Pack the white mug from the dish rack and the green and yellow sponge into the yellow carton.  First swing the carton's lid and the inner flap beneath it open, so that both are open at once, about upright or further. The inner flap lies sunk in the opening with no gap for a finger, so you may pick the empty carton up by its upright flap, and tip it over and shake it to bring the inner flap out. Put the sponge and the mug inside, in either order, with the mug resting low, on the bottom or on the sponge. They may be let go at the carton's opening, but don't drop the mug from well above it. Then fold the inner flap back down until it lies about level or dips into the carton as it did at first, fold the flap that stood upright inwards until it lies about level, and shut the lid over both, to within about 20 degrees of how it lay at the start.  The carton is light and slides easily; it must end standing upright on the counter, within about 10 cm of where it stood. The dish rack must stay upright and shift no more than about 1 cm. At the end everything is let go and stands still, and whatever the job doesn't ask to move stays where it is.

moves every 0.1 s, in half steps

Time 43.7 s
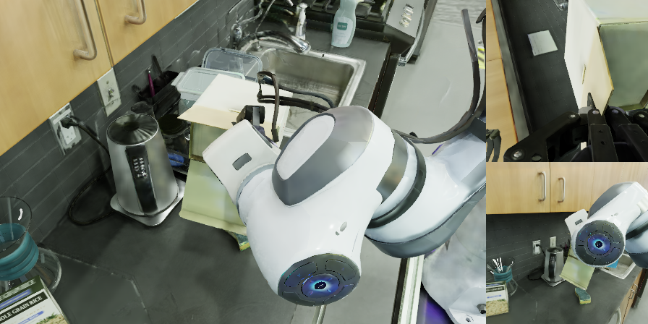C544 R498600379482524595486595473003e603510345

R617456836545512475497
R664444925523508483497
R593472669507504487497
R504492381507498487497
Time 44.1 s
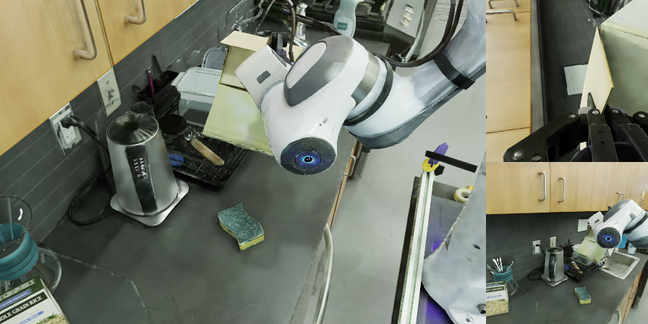C544 R513595428493510599491599489003e606510348

R396548141465488509497
R344604046423486526497
R436560314468496506497
R535494606535506478497
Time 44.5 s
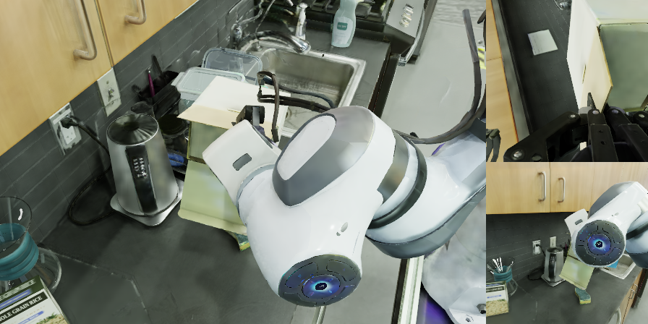C544 R498600379481524595486595473003e603510344

R618458839545512475497
R665444927523510483497
R593472669507504487497
R503492378507500487497
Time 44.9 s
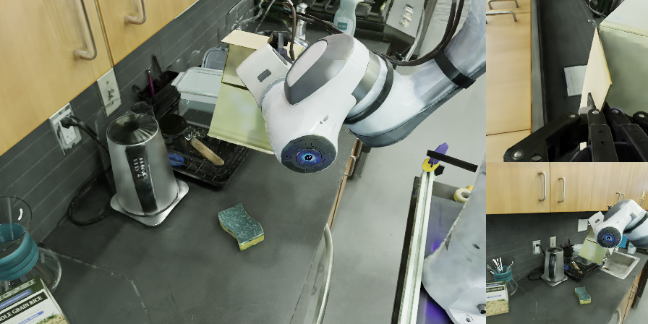C544 R513595428493510599491599489003e607510347

R393548136466488507497
R343606044423486526497
R435564312468494506497
R534496603535506480497
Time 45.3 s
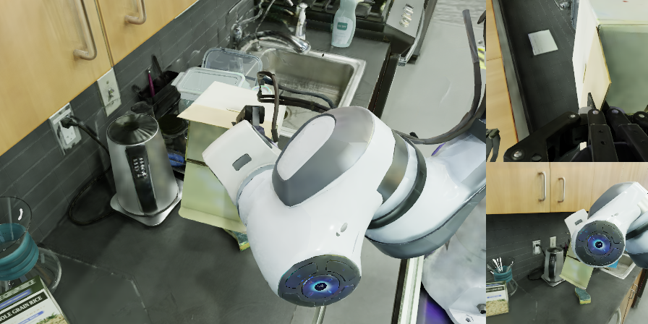C544 R498600379481524595486595473003e603510344

R617458836544512477497
R665444927521510482497
R593472669507504487497
R504492381508500490497
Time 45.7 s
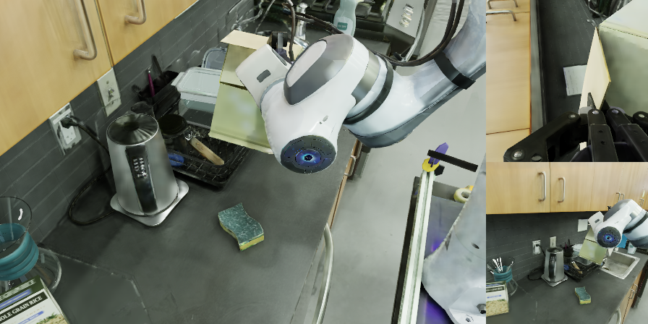C544 R513595428493510599491599489003e606510347

R394548138467488510497
R342604046423486526497
R436562314466494505497
R535494606535506478497
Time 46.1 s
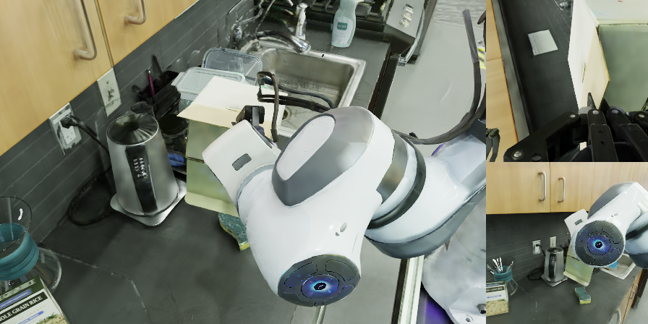C544 R498600379481524595486595473003e603510344

R619456837545512475497
R666444925523510483497
R593472669507504487497
R502492380508500488497
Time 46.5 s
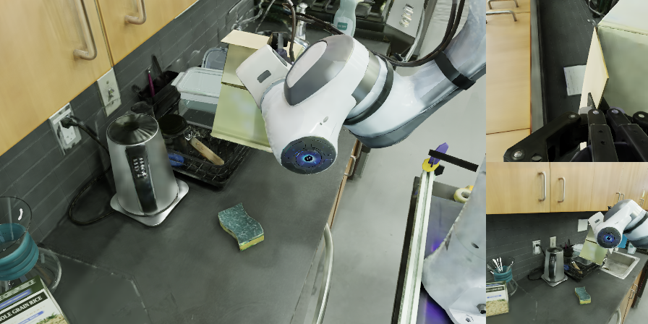C544 R513595428493510599491599490003e606510346

R394548138466488507497
R342604046421486525497
R435562312466494505497
R534494603535506480497
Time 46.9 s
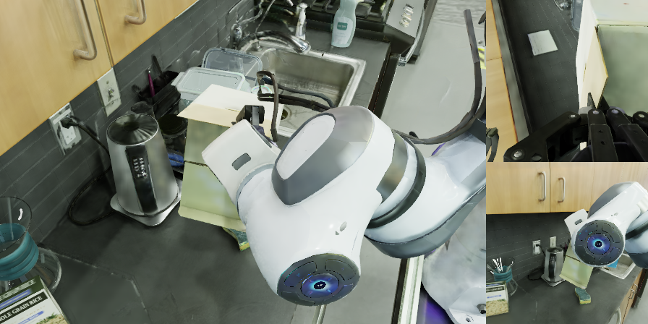C544 R498600380482524595486595473003e603510343

R617458836544512477497
R664444925523510483497
R593472669507504487497
R504492381508498490497
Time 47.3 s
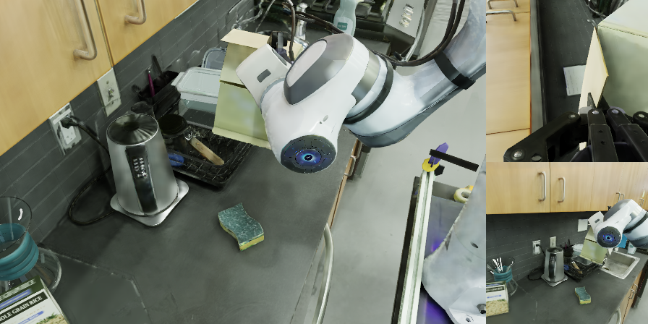C544 R513595428493510599491599489003e606510346

R395548136467488510497
R343604044423486526497
R437562312466496505497
R535494606535506478497
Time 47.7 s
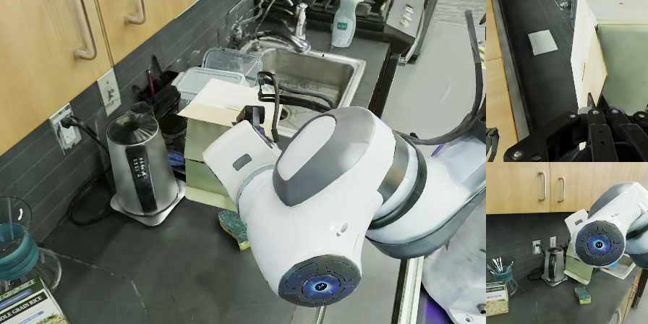C544 R498600379481524595486595473003e603510343

R616458838545512475497
R665444927523510483497
R593472669507504487497
R503492378508500488497
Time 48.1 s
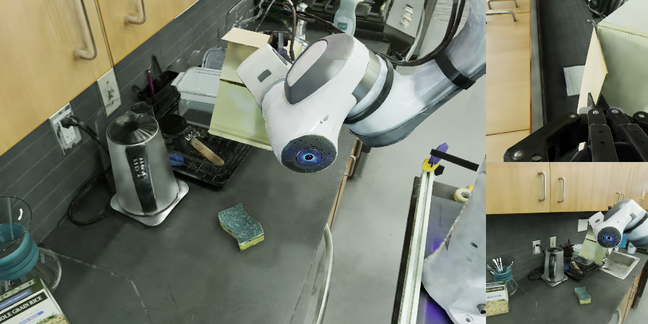C544 R513595428493510599491599489003e607510346

R443502266510488491497
R444514304507488492497
R478520418501498492497
R499518496498506495497
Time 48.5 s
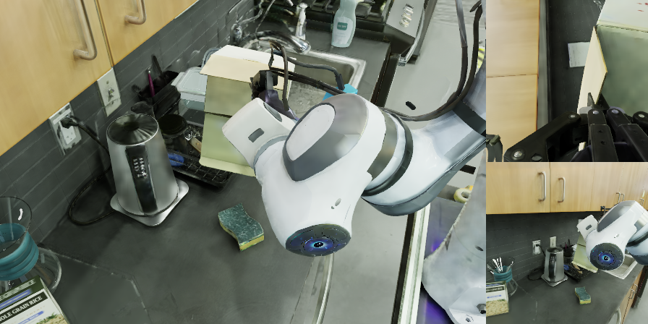C544 R505595400485505599495600494003e604510343

R504514512497508497497
R506508508497506497497
R505504504
R504502501
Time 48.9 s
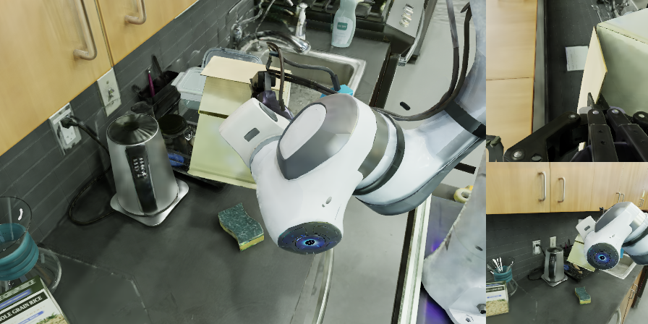C544 R506596402487506599495600493003e602510344

hold
hold
hold
hold
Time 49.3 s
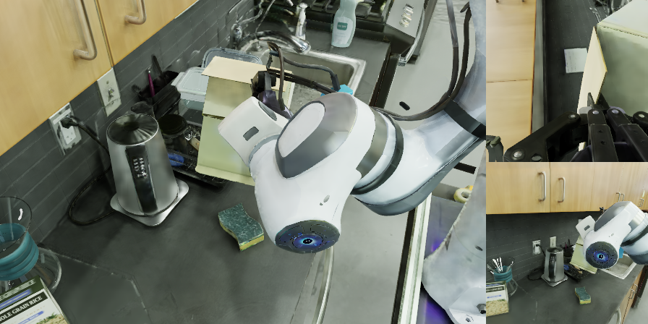C544 R506596402488507599495600492003e602510344

hold
hold
hold
hold
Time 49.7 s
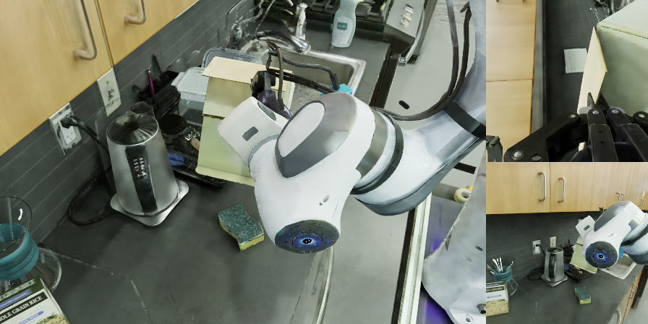C544 R506596402488507599496600492003e602510344

R450546370456502516497
R400590238413502531497
R453546388464500513497
R531482600533498486497
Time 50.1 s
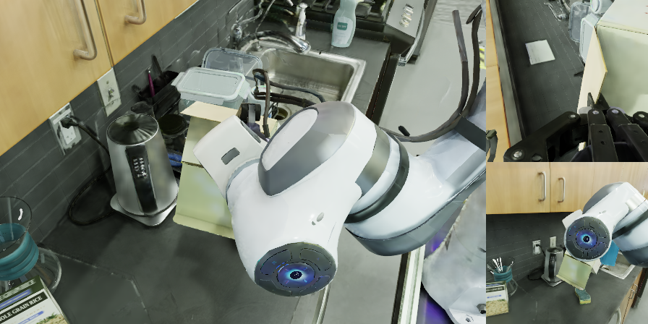C544 R499601381487527595490595472003e600510344

R617448817545502482497
R665440915525502490497
R591470668511498493497
R500492386511494493497
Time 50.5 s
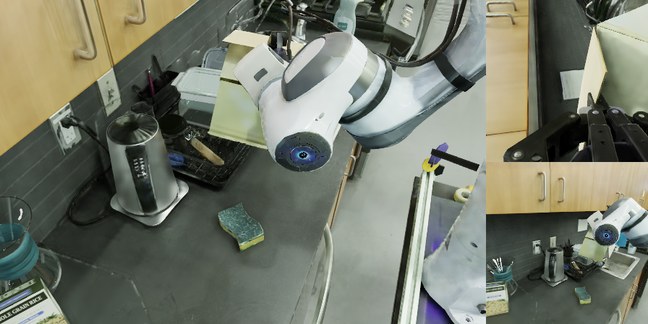C544 R514595427496512599495599488003e606510345

R390550145469486515497
R336602052425486533497
R429558318470494513497
R530492608537502485497
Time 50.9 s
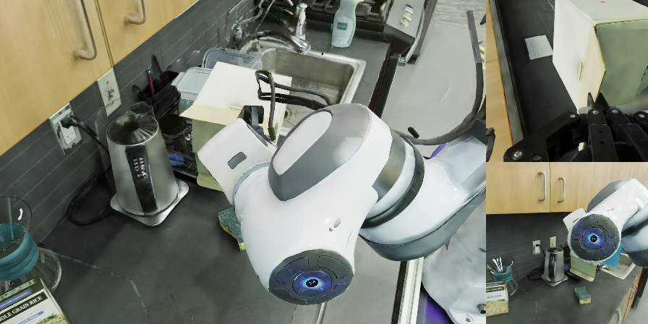C544 R499600379485527595490595471003e603510343

R616456840546510482497
R663446929526506488497
R589472669509500493497
R497492382511494493497
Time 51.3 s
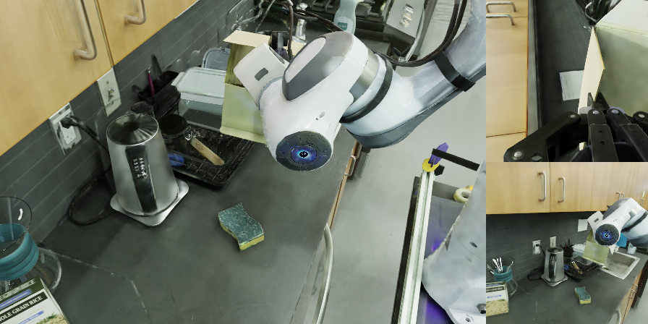C544 R514595428496513599495599487003e606510345

R387548142469486515497
R335602049425486533497
R429558316470494513497
R530492608538502484497
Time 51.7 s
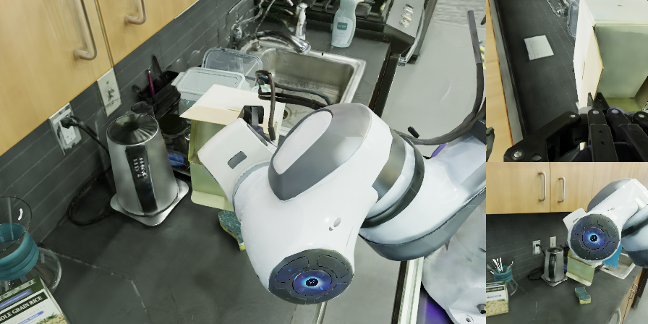C544 R499600379485527595490595471003e603510342

R615456842546510482497
R665444929526506488498
R590472672511500493497
R498492380511494493497
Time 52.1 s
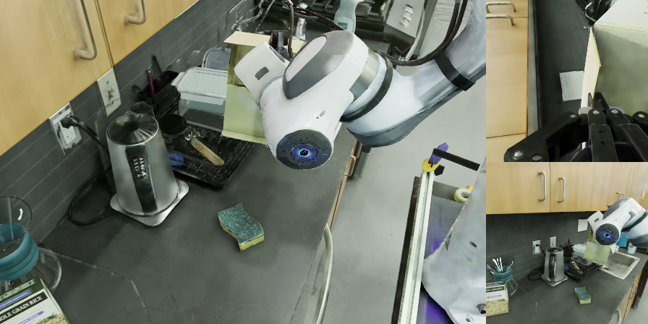C544 R514595428496513599495599487002e607510345

R437504270512486496498
R438512309510484497498
R472518424503494499498
R492516499
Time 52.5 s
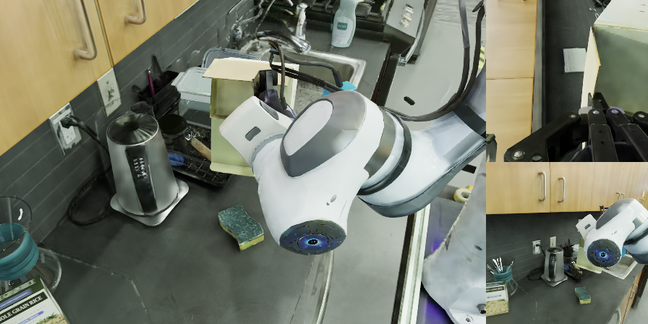C544 R507595400488508599499600492002e604510342

R497510514
R499504510
R498502506
hold
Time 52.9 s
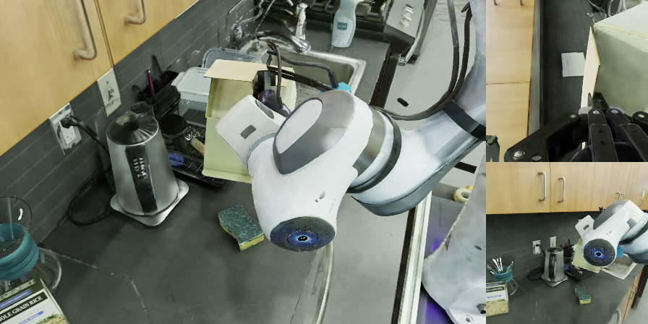C544 R507597402491509599498600491002e602510343

hold
R496498499
R496496499
hold
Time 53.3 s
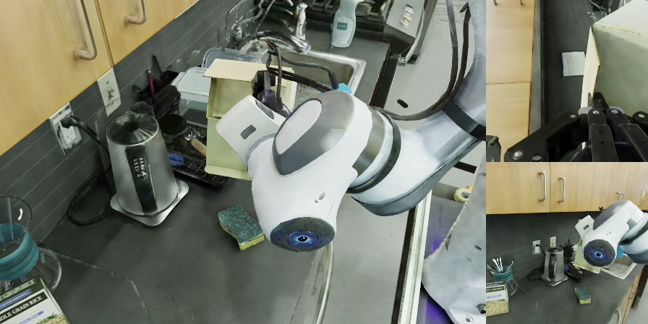C544 R506596402490508599497600491002e602510343

hold
hold
hold
hold
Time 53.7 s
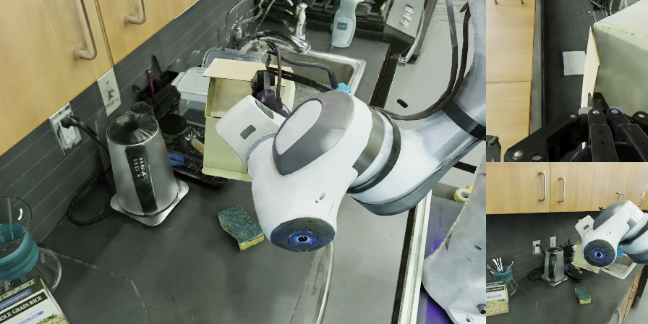C544 R506596402490508599497600492002e602510343

R497502490494498500498
R493502485487498502498
R480506465466496505498
R473508450449496507498
R465504437438494508498
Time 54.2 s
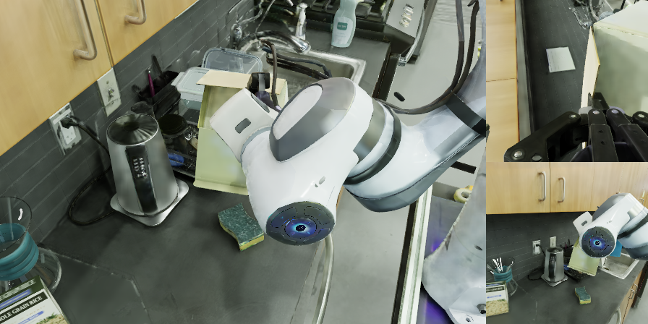C544 R503599398488522597494597477002e605510343

R460496428431492510498
R458496426428492511498
R457498423426490510498
R457500423428490511498
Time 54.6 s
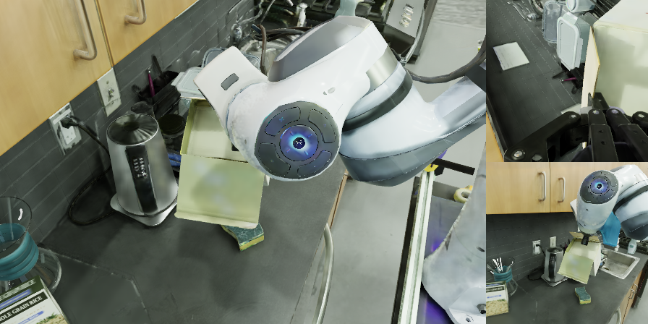C544 R497600388484554583490583444002e614511344

R455502423428490511498
R454504420428488511498
R452504419428488513498
R455506429428490513498
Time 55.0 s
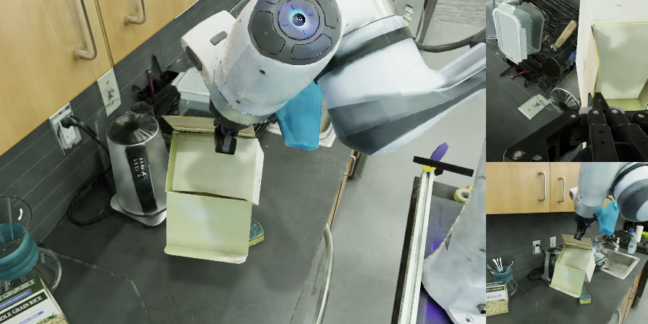C544 R490602377478579558488556418002e618511347

R458508439428490513498
R470520464430492511498
R479530486432494512498
R489542507434494513498
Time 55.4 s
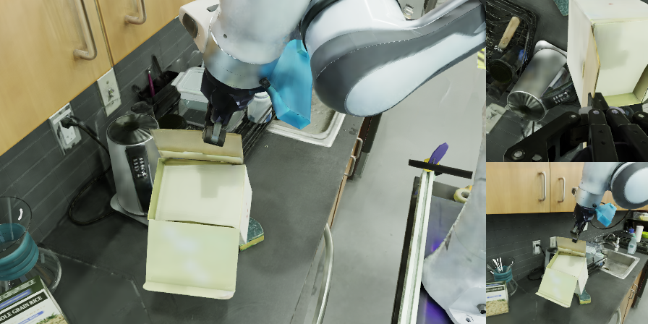C544 R486605373474593526487524404002e618511353

R494554517434496513498
R497558520434496513498
R496558522436496513498
R496556524436498513498
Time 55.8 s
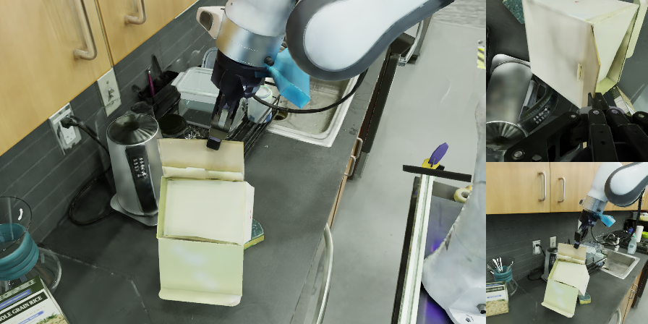C544 R488614378470595493487489401002e616512361

R493554525438498514498
R492552529438500514498
R489550532440500515498
R487548531440500513498
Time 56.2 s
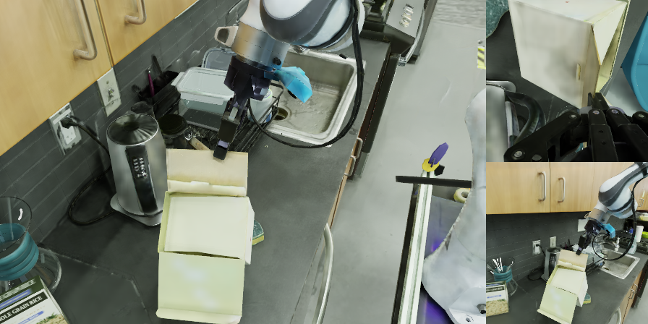C544 R490624381465586462488455411002e610512369

R482546532445500510498
R478548533450500510498
R474554531456500510498
R473562535461498508498
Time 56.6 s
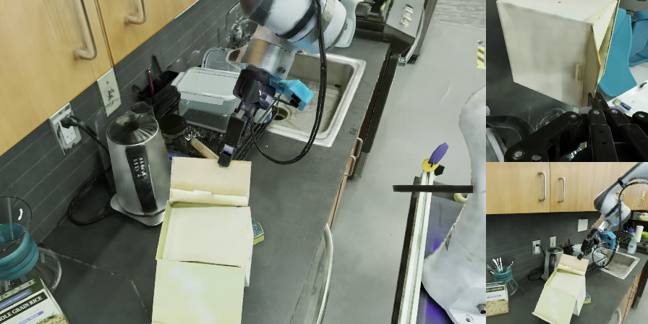C544 R491631383461567437491429430002e592513369

R474572538464498506498
R475582540467498503498
R479590541467498503498
R481590536471498503498
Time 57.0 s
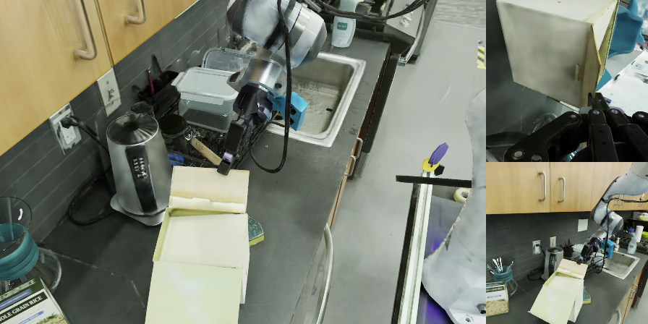C544 R490640386460553425493416445002e564521363

R482582532475500504498
R481568523483500505498
R481554519490500505498
R478538514496500505498
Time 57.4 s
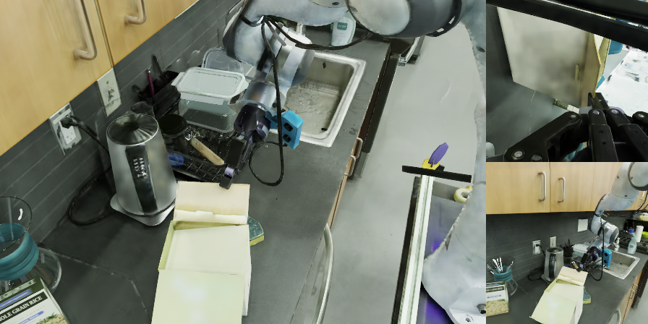C544 R490652388461546420492412453002e549533367

R479526512498502506498
R480514510498502506498
R484510509498504506498
R486508510500504506498
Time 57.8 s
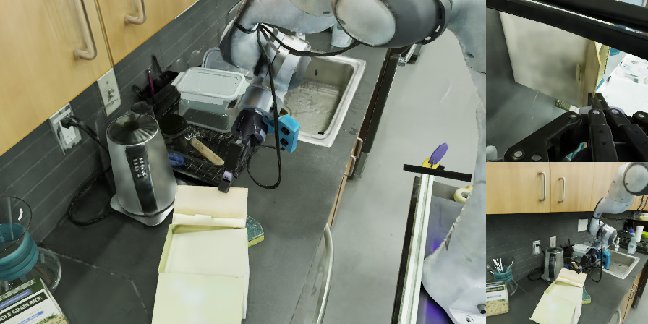C544 R489654388462546420493412453002e547535368

R486508510501504504498
R486506510501504504498
R486506510501504504498
R486506510501504504498
R486506510501504504498
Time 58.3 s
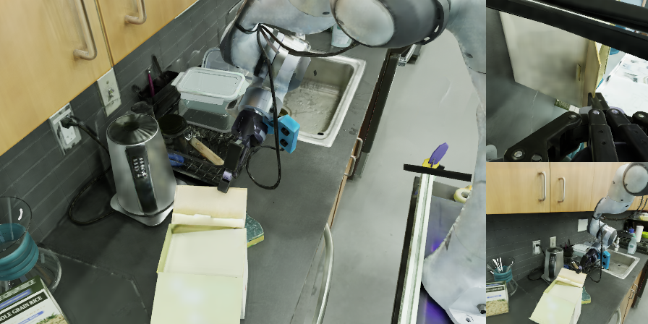C544 R489654388461545420494412454002e546536368

R488506509
R494504506
R496502505
hold
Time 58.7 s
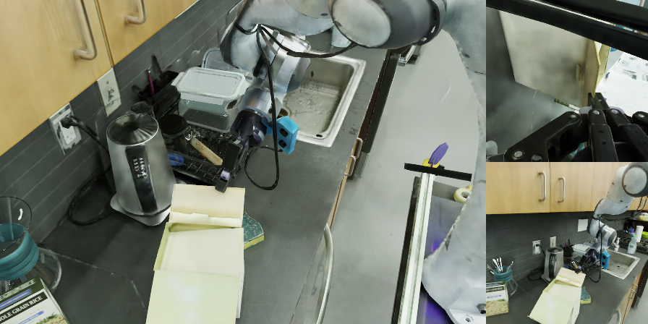C544 R488655389460544420494411454002e546536369

hold
hold
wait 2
R500502500500500500514
R500502500500500500508
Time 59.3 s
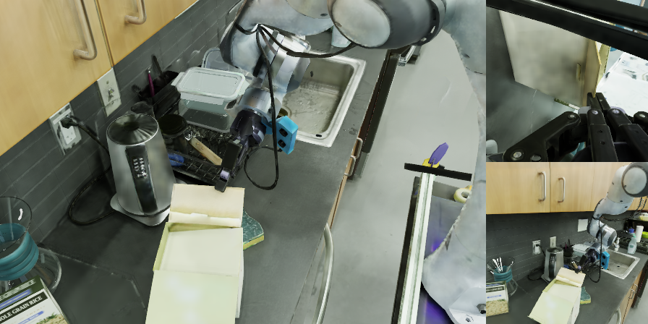C544 R488655389459544420494412454008e546536369

R500502500500500500506
hold
hold
hold
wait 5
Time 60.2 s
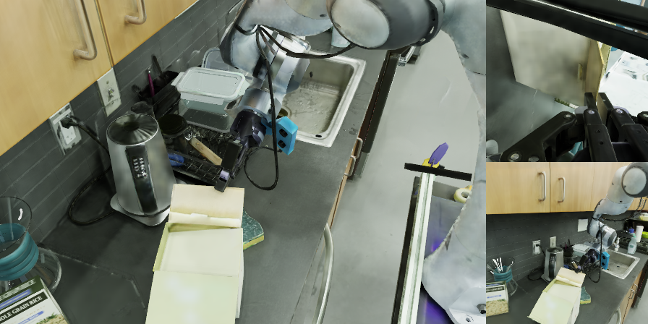C544 R488655389459544420494412454010e546537369

R500498500500500500511
R500498500500500500511
R500498500500500500508
R503498499
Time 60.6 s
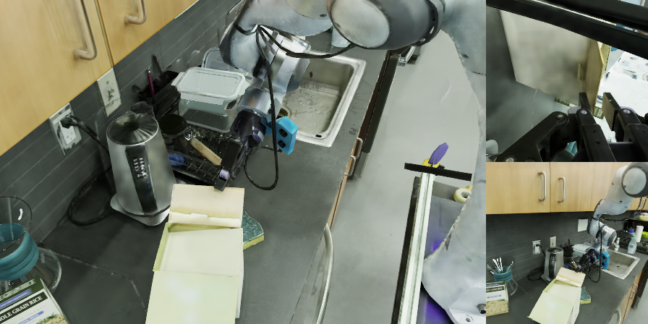C544 R487655390459545420494412454021e546537369

R503498499
R503498499
R503498499
R503498499
R503498499
R503498499
R501500496
R498502493500504500500
R496506482501508503500
R491512471501512504500
R489514458501516509500
R488516449500518511500
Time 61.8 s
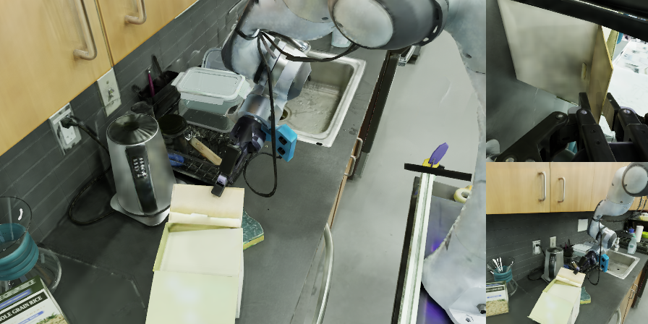C544 R486658387455544423494412453021e546536368

R490514445500518511500
R489512447501518509500
R492506457502516507500
R495502466502512507500
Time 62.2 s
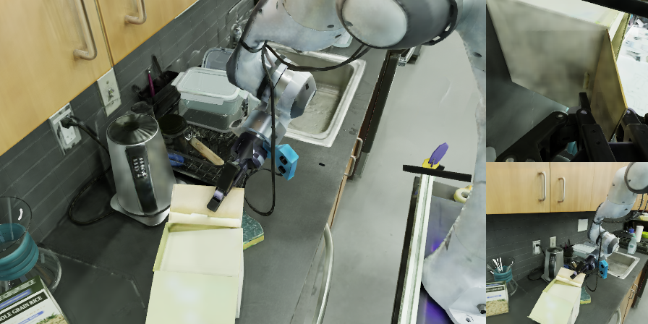C544 R484661380448542426494412454021e547535366

R499496478502508505500
R500494489501506504500
R500492494501506503500
R499492496
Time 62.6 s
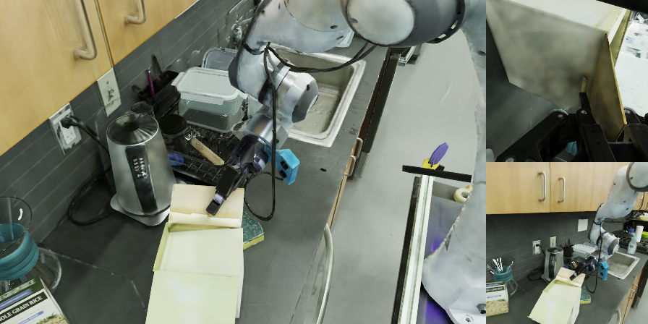C544 R484661379446542427494412453021e547534365

R502494494
R500494494
R502494494
R501496496
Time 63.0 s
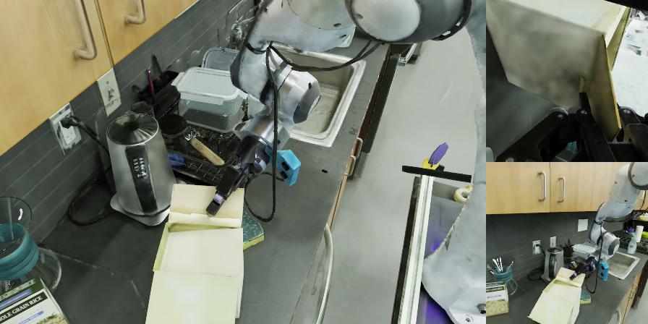C544 R484660378444542428494412453021e548533365

hold
hold
hold
hold
hold
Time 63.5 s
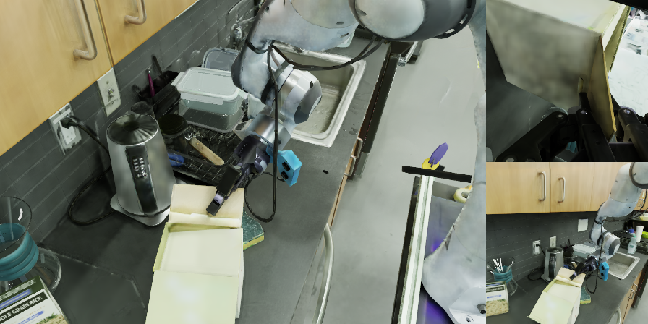C544 R484660378444542429494412453021e549532365

R499502502500498500479
R500502500500498500479
R500502500500498500483
R500502500500498500492
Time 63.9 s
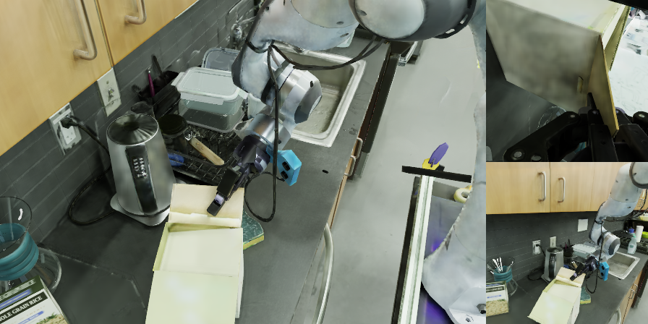C544 R484660378444542429494412453003e549532365

hold
hold
hold
hold
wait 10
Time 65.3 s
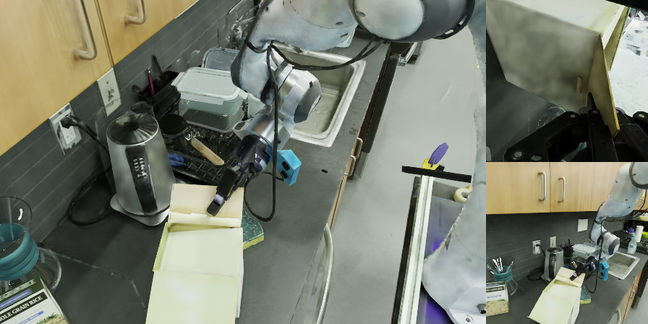C544 R484660378444542428495412453003e549533365

hold
hold
R502496501
R503488499
R503466499507500498497
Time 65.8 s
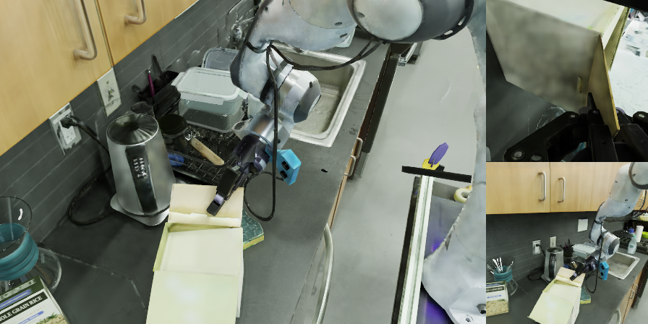C544 R484660378445542428495412453003e549532364

R503446497511502498497
R500422494525502496497
R498400487534506495497
R500380477544508496497
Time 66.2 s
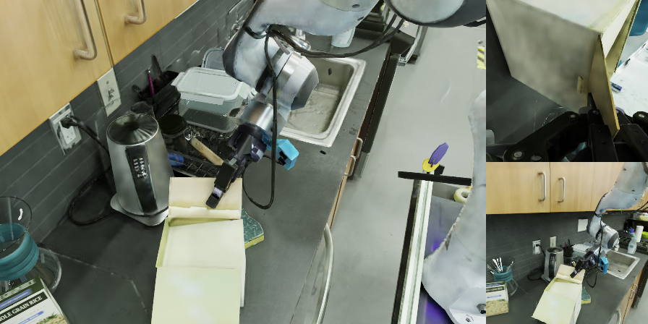C544 R483656381449556435493422438003e558525361

R505366468547508500497
R510364461548508502497
R515368459549508505497
R517380457551508505497
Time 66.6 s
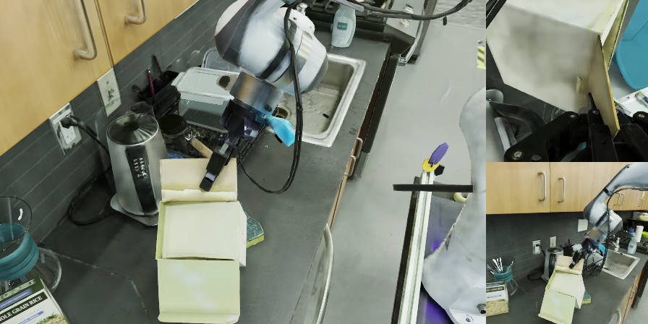C544 R481642380453577457489447416003e585513362

R518390455553506506497
R517400457556504505497
R518410466558504504497
R519416475561506502497
